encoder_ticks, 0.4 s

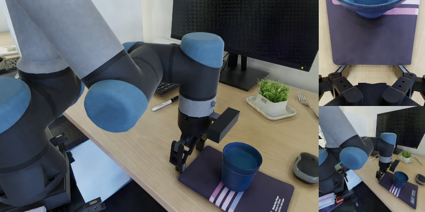R joints -216 -84 141 -147 -90 26, 367 -101 11, -1 1 -100, -88 -47 0, 85. Camera 163 -413 407, 31 78 -54, 93 -38 -2
-411,1094,3651,380,1026,2339,85

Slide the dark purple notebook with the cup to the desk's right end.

-432,1122,3613,388,1024,2315,85
